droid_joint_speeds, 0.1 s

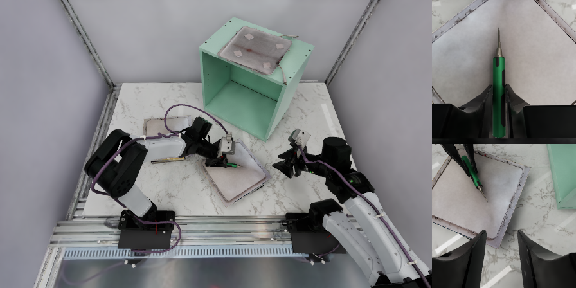R joints 14 31 26 -26 -37 -19, 181 -160 158, 51 76 -41, 83 -56 -1, 39. L joints -37 91 44 -6 46 45, 212 16 64, -10 -83 -55, -99 13 0, 16. Camera -162 50 838, 51 1 -86, 2 -100 0

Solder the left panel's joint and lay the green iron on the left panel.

[0.04, -0.02, -0.02, 0.06, 0.05, 0.00, 0.55, 0.02, -0.07, 0.04, -0.10, 0.01, 0.00, 1.00]
